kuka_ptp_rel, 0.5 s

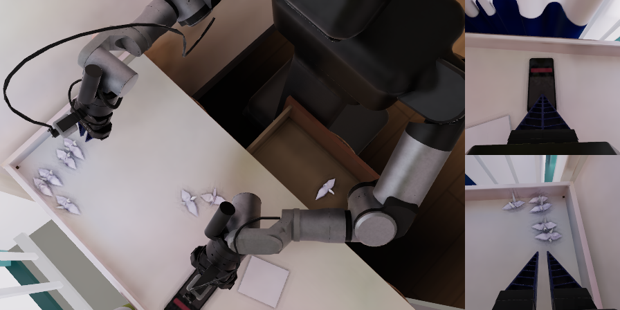R joints -30 -34 2 -87 -26 72 -77, 522 -359 74, 58 -6 -81, -6 -100 3, 19. L joints -56 27 -50 -70 18 63 27, 574 127 50, 64 6 -76, 10 -100 0, 0. Camera 469 136 1250, -15 -15 -98, -70 72 0

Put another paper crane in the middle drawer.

R: PTP_REL {A1 -0.38, A2 0.56, A3 -3.25, A4 2.91, A5 -0.20, A6 -0.83, A7 -1.33}
R: GRIP(19.9)
